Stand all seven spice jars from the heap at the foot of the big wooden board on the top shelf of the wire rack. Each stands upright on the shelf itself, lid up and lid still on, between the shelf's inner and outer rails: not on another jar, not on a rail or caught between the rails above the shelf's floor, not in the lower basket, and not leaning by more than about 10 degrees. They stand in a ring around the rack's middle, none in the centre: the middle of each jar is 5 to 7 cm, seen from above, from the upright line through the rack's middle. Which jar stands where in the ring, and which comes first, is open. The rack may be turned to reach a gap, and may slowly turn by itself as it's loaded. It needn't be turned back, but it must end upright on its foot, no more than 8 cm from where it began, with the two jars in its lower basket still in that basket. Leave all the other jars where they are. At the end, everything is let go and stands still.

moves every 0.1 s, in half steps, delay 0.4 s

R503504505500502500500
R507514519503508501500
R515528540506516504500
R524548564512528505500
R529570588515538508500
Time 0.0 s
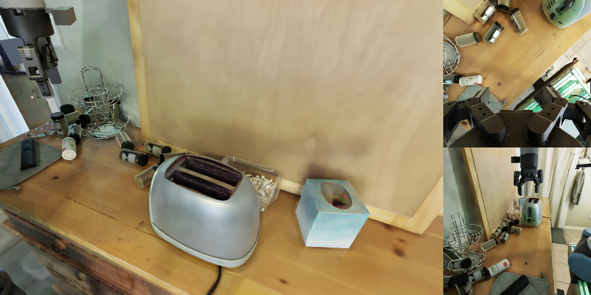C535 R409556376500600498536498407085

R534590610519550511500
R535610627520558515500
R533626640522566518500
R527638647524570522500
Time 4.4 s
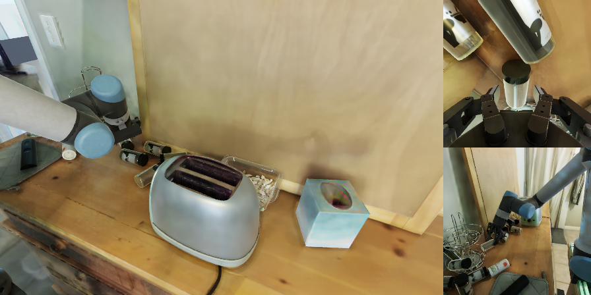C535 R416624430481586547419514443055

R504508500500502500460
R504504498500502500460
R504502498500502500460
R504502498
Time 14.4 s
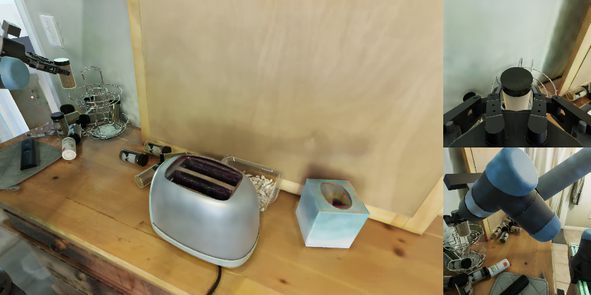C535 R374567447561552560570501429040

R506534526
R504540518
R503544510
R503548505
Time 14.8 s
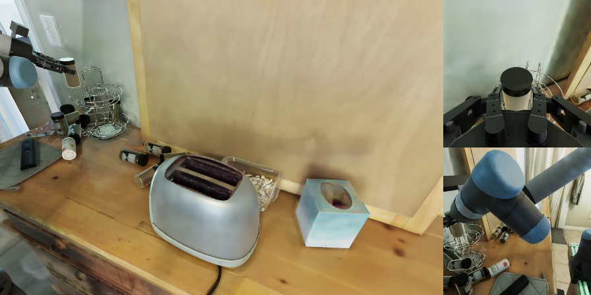C535 R375569452561552560570501429040

R503552501
R502554499
R502548499
R501542497
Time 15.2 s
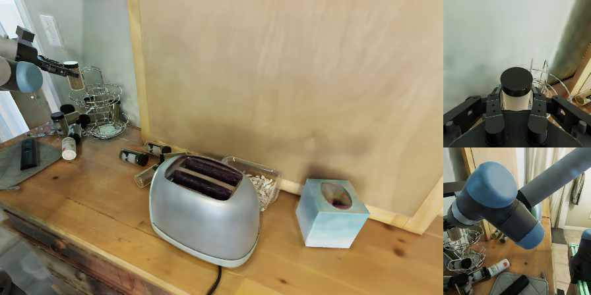C535 R375573455561552560570501429040

R501532497500502500514
R501524497500502500511
R501516497500502500511
R501512497500502500511
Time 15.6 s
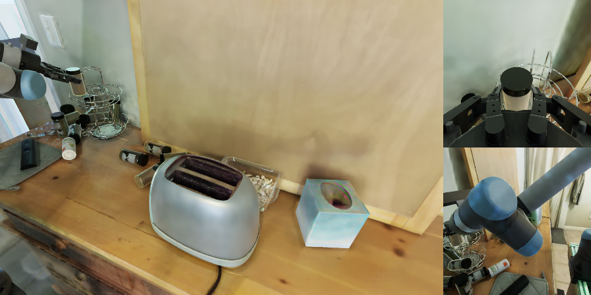C535 R375578455561552560570501429040

R494502492500500500509
R488496484
R481490478
R475482472
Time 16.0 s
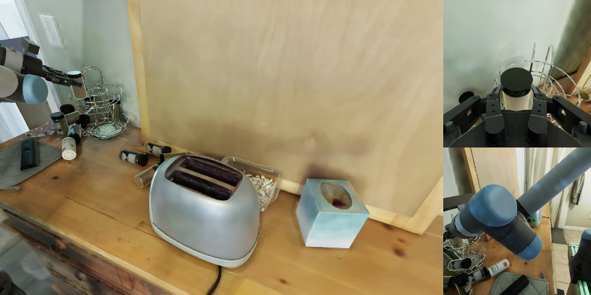C535 R375581455561551560570501428052

R472478469
R473478471
R473478471495498507500
R473478471491496513500
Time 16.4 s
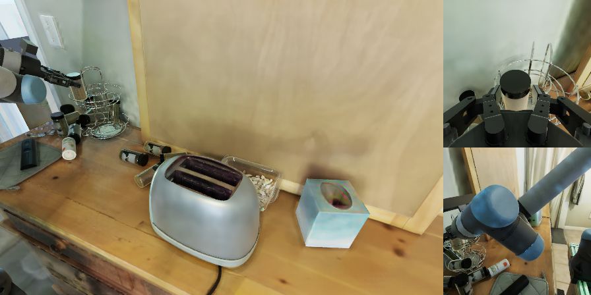C535 R374580454561551560570501428051

R470478470483492524500
R470478470476488534500
R468476471474484542500
R470476470469482546500
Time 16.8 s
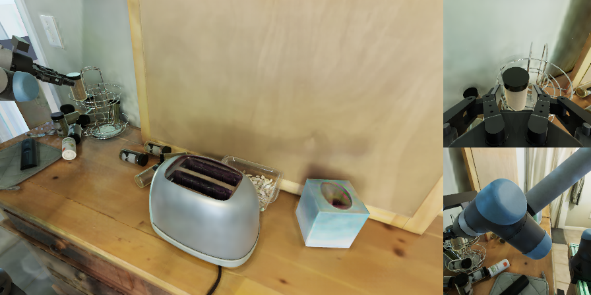C535 R371578450560553560570501429051

R469476468468482549500
R469474468469482551500
R469474468469482551500
R469472468469482551500
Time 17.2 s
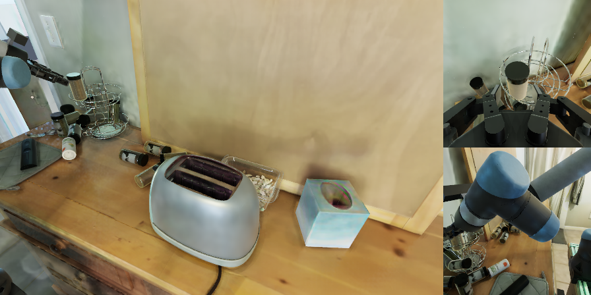C535 R367576448551564557573504432051

R469472468469482551500
R469470468469482551500
R473468471467482552500
R474464475467482552500
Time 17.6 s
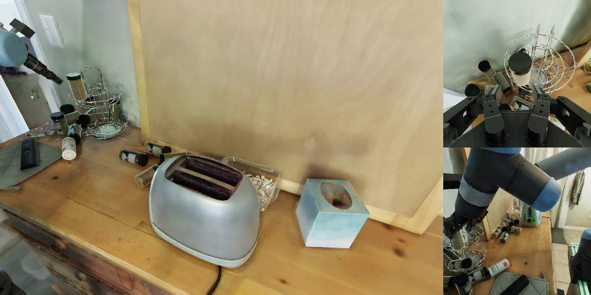C535 R363574444529582550577511437051

R481460480467482552500
R486454485469482551500
R493464490476486538500
R497472495485490528500
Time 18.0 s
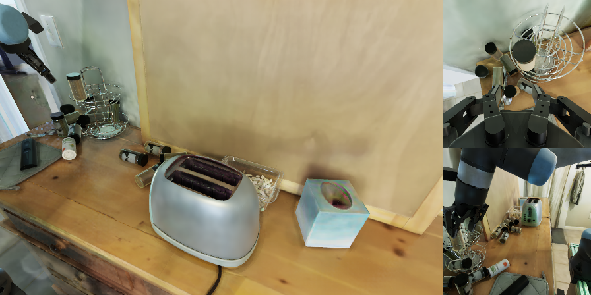C535 R359571441507592539578519441051

R499484498492494515500
R500490500497498508500
R500496500
R503498501
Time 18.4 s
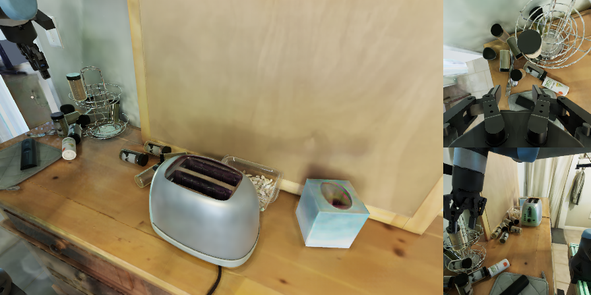C535 R357566439487595527578527444051

R503498501
hold
hold
hold
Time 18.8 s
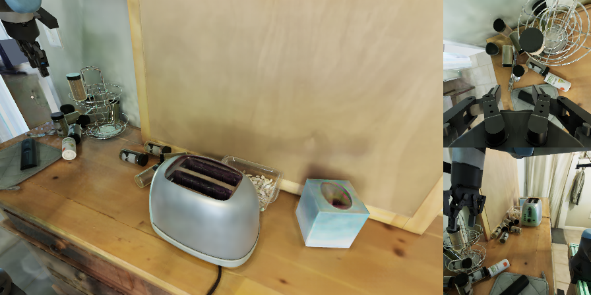C535 R357565439483595526578529444051

hold
R514508497497504499500
R553526490493516504500
R610554475484534508500
R670588453476554514500
R725616424468574520500
R687600431473562518500
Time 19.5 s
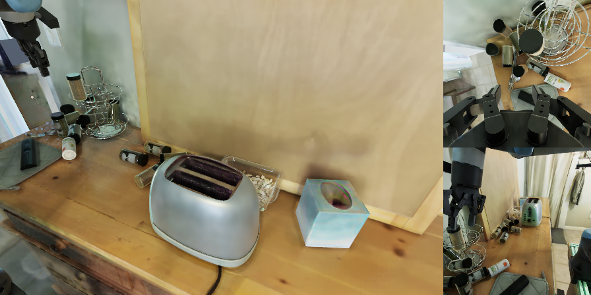C535 R359565439483595526577529443051

R707614404468574522500
R711622377468582527500
R667600394474568524500
R670608370473576527500
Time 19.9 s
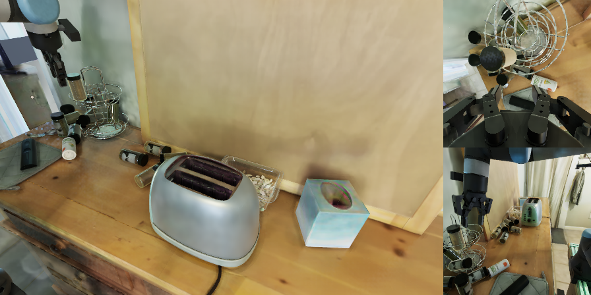C535 R380575433483597520560526425051

R661606355475578530500
R651606344473580531500
R629596350476574529500
R594574378483560524500
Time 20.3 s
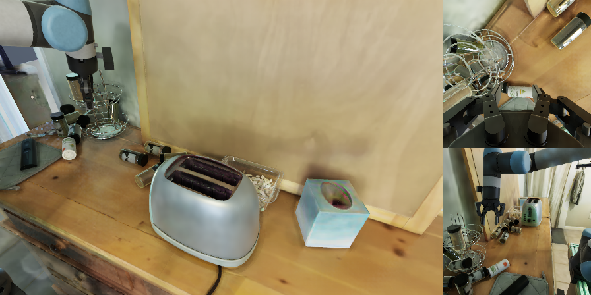C535 R403588421479597514533521408051

R557550417488540517500
R529530450494524510500
R511516472496512506500
R502508486497506504500
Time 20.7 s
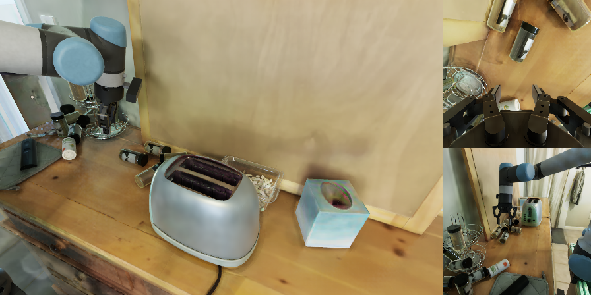C535 R419599406473595512504514401051

R498504492
R496504495
R496502497
hold
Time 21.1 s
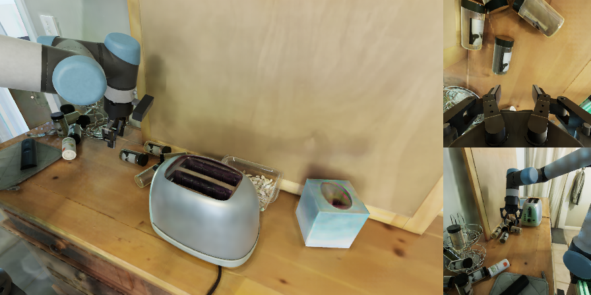C535 R425603398470594513490510401051

hold
hold
hold
hold
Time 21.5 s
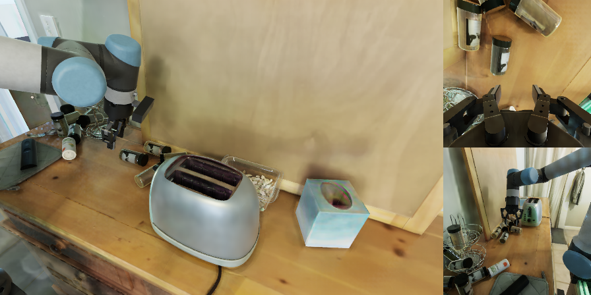C535 R425604397469594512489509401051

R506508508500504500509
R510516515499506503509
R514524520497510504509
R517530525495512504509
R520532528495514504500
R521532530495514504500
R519526524497512504500
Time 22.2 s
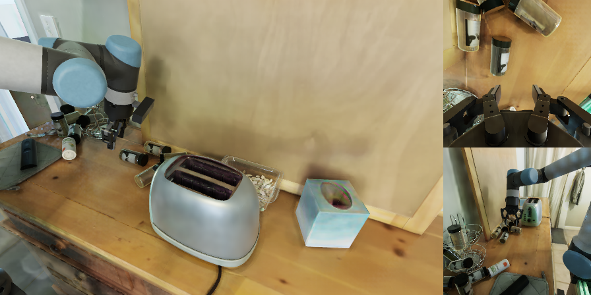C535 R425604398469594512488509401054

R518524523497510504500
R516522523497510504500
R515520522497510504500
R515520522496510502500
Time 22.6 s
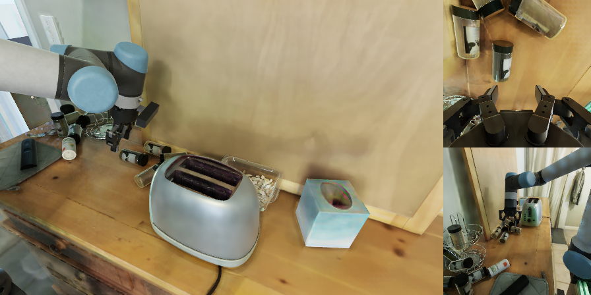C535 R427608401467594512481506402060

R514520520496508502500
R514518520496508502500
R513516518498506501500
R512516516499506503500
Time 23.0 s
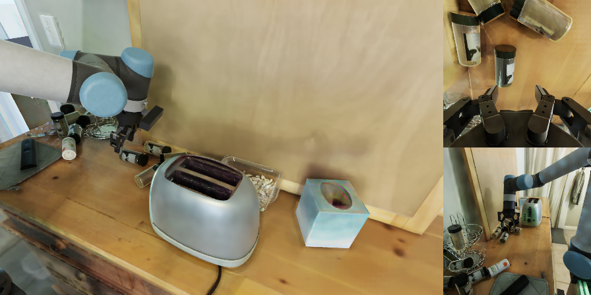C535 R429611403466593512477505403060

R512514516499506503500
R511512514499506503500
R511512514
R509510514498504501500
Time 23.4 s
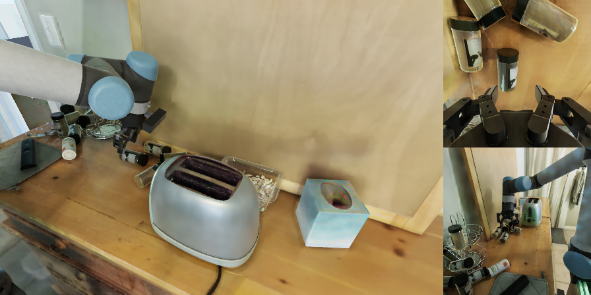C535 R430613404466593512474503403060

R509510514
R508508512498504501500
R508508512
R507506510
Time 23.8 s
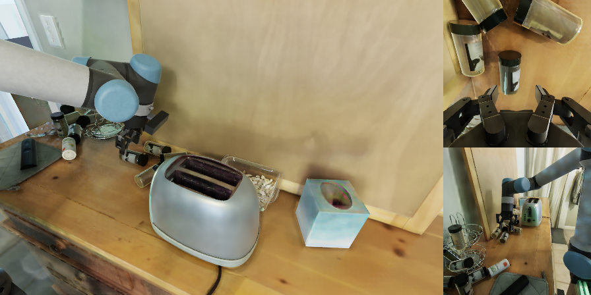C535 R431615406465593512472502404060

R507506510
R507506510500502500500
R507506510
R507506510500504500500
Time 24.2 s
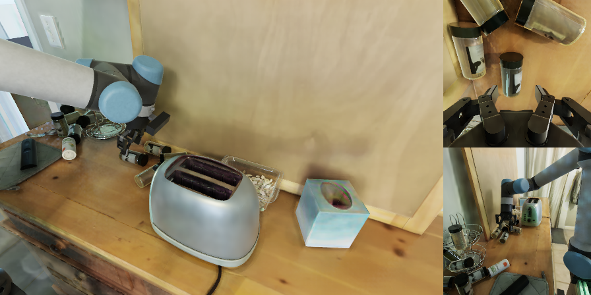C535 R431616406465593512470501405060

R507506510
R507506510
R507506510
R507506510500502500500
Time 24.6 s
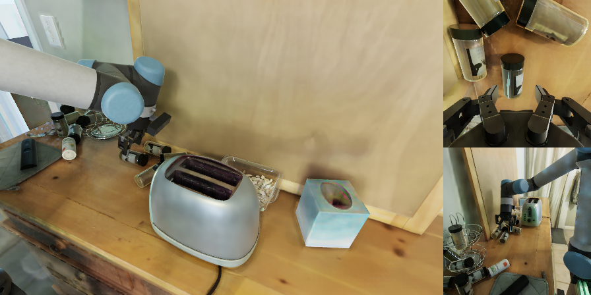C535 R432617407465593512470501405060

R507506510
R504504509
R504502507
R504502507
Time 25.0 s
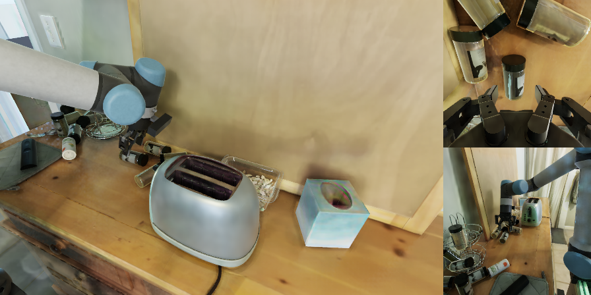C535 R432617408465593512468500405060

R503500505
R503500505
R503500505
R502500504
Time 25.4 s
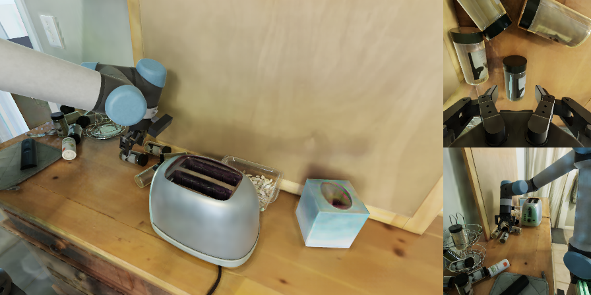C535 R433618408465593512468500405060

hold
hold
hold
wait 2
R500510500
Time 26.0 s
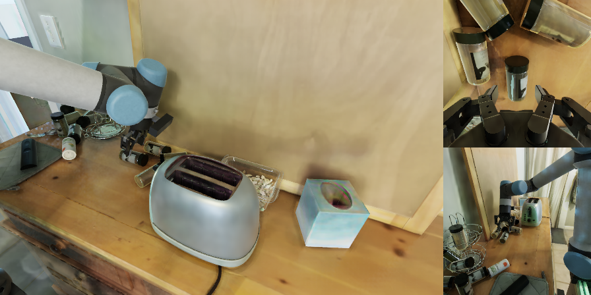C535 R433618409465593512468501405060

R500520500
R499530498
R499538498
R496544497
R496546497
R496546497
R496546497
R496540497
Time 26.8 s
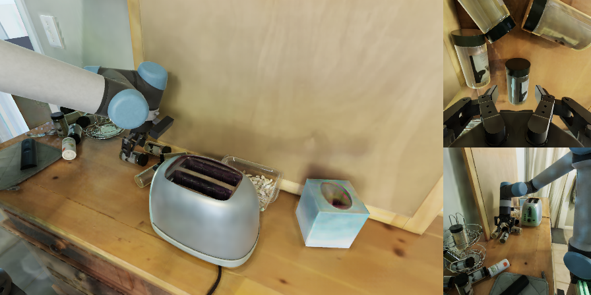C535 R433621409465593513468501405060

R496534497
R496524497
R496518497
R496512497499500503460
